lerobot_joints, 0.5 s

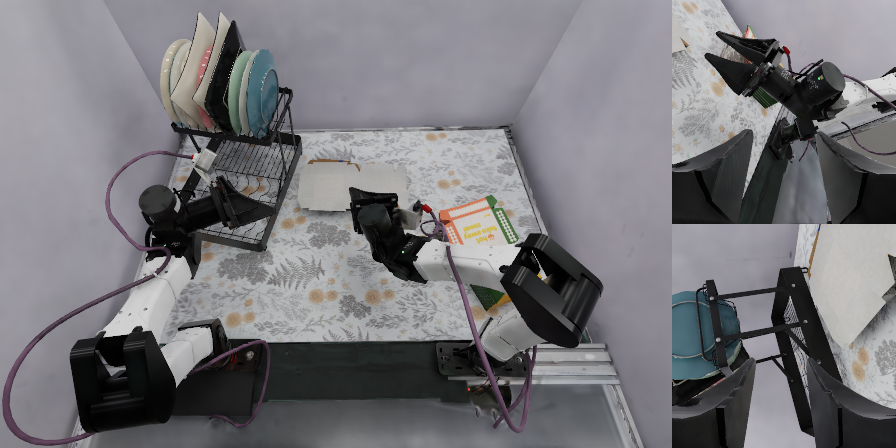R joints 52 89 42 23 42 105, 341 -16 175, 95 12 -30, -29 -7 -95, 39. L joints 7 59 29 36 74 -63, 239 164 279, 41 -91 3, -51 -20 84, 52. Camera -140 6 849, 52 3 -86, 2 -100 -2
{"right_j1.pos": 51.6, "right_j2.pos": 89.3, "right_j3.pos": 42.5, "right_j4.pos": 22.7, "right_j5.pos": 42.1, "right_j6.pos": 105.4, "right_grip.pos": 42, "left_j1.pos": 7.4, "left_j2.pos": 59.1, "left_j3.pos": 29.2, "left_j4.pos": 35.8, "left_j5.pos": 74.4, "left_j6.pos": -62.9, "left_grip.pos": 56}

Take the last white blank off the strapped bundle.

{"right_j1.pos": 55.1, "right_j2.pos": 97.4, "right_j3.pos": 44.9, "right_j4.pos": 27.3, "right_j5.pos": 46.5, "right_j6.pos": 110.3, "right_grip.pos": 42, "left_j1.pos": 7.5, "left_j2.pos": 59.1, "left_j3.pos": 29.2, "left_j4.pos": 35.8, "left_j5.pos": 73.8, "left_j6.pos": -62.9, "left_grip.pos": 56}
